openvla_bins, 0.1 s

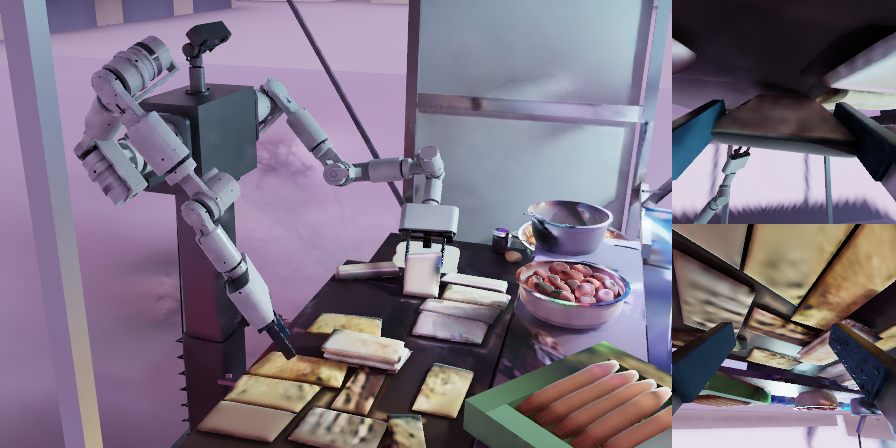R -99 232 1454, 49 78 38, -18 -34 92, 75. L 241 101 2032, -17 79 -58, 98 7 -20, 85. Camera 847, 0 -94 -34

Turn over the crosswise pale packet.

128 128 128 128 128 128 202 128 132 131 133 128 127 226
